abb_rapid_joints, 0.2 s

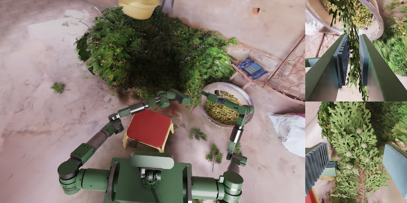R joints 140 -63 -84 -88 63 88 9, 635 -354 393, 70 57 -43, 31 -78 -54, 64. L joints -153 -110 157 -58 -47 44 151, 627 -245 339, 35 -76 -55, 72 59 -36, 12. Camera -128 -4 1405, 55 2 -84, 7 -100 2
T_ROB_R: MoveAbsJ [140.3,-62.9,-84.0,-88.4,62.6,88.1,8.5], vmax, fine, tool0;
T_ROB_R: g_MoveTo 63.8;
T_ROB_L: MoveAbsJ [-152.6,-109.5,156.5,-58.1,-46.9,44.1,150.7], vmax, fine, tool0;
T_ROB_L: g_MoveTo 12.0;

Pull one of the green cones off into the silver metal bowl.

T_ROB_R: MoveAbsJ [143.4,-64.0,-86.4,-83.9,61.3,88.3,7.0], vmax, fine, tool0;
T_ROB_R: g_MoveTo 43.9;
T_ROB_L: g_MoveTo 0.0;
